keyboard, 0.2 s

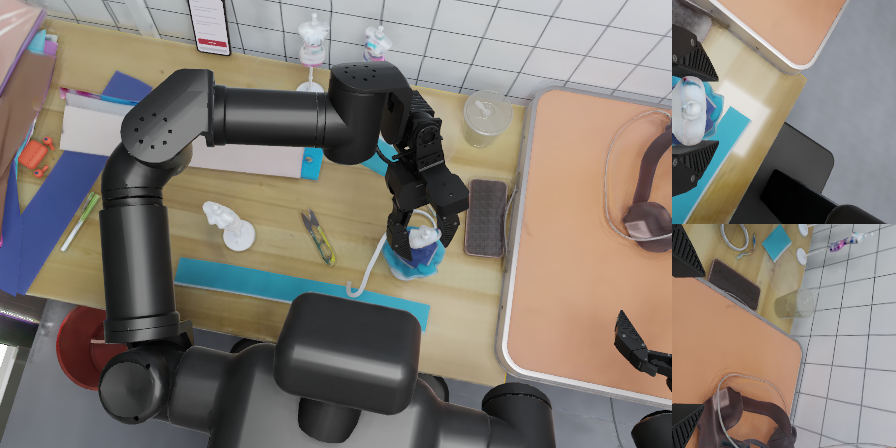R 488 1018 155, -16 59 79, 98 3 17, 108. L 146 1045 252, 18 87 -47, -93 0 -36, 57. Camera 1281, 0 96 27, 100 0 0

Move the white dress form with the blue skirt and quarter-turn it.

L> a10 w5 q9 x40
